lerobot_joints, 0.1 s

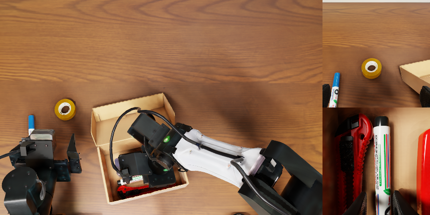R joints 53 105 56 -33 -20 -46, 148 48 24, -20 30 -93, 96 23 -13, 24. L joints 3 3 12 -34 4 4, 212 258 154, 90 1 -43, -1 -100 -5, 85. Camera 24 36 908, 33 -3 -94, 0 -100 3
{"right_j1.pos": 53.3, "right_j2.pos": 105.2, "right_j3.pos": 55.9, "right_j4.pos": -33.0, "right_j5.pos": -20.0, "right_j6.pos": -46.2, "right_grip.pos": 25, "left_j1.pos": 3.2, "left_j2.pos": 3.3, "left_j3.pos": 11.6, "left_j4.pos": -34.0, "left_j5.pos": 3.9, "left_j6.pos": 3.6, "left_grip.pos": 91}

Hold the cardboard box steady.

{"right_j1.pos": 51.8, "right_j2.pos": 96.8, "right_j3.pos": 61.6, "right_j4.pos": -43.7, "right_j5.pos": -20.5, "right_j6.pos": -47.5, "right_grip.pos": 25, "left_j1.pos": -9.5, "left_j2.pos": 10.5, "left_j3.pos": 23.3, "left_j4.pos": -47.4, "left_j5.pos": 11.2, "left_j6.pos": 9.6, "left_grip.pos": 79}
